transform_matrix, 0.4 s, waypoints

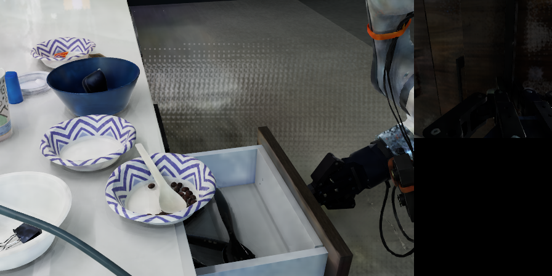R 370 -146 -119, 57 69 -44, 29 33 90, 14. Camera 134 450 399, 52 -67 -53, -79 -61 0
matrix: -0.765 0.291 0.575 0.370 0.644 0.334 0.689 -0.146 0.008 0.897 -0.442 -0.119; gripper: 0.014

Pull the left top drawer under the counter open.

matrix: -0.773 0.273 0.573 0.359 0.635 0.327 0.700 -0.159 0.004 0.905 -0.425 -0.118; gripper: 0.000
